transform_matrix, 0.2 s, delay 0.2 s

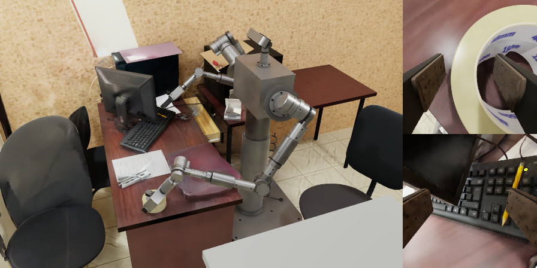R 365 -450 133, 77 -1 -64, -36 -83 -43, 78. L 636 252 28, 39 -40 -83, -72 -69 -1, 50. Camera 815 1476 1264, -28 -78 -56, -94 34 0
right matrix: 0.523 -0.362 0.772 0.365 -0.562 -0.827 -0.007 -0.450 0.641 -0.430 -0.636 0.133; gripper: 0.078
left matrix: 0.571 -0.723 0.389 0.636 -0.603 -0.691 -0.398 0.252 0.556 -0.007 -0.831 0.028; gripper: 0.050

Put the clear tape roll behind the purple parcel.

right matrix: 0.523 -0.361 0.772 0.365 -0.561 -0.828 -0.006 -0.450 0.641 -0.430 -0.635 0.133
left matrix: 0.573 -0.722 0.388 0.611 -0.603 -0.692 -0.397 0.275 0.555 -0.006 -0.832 0.087
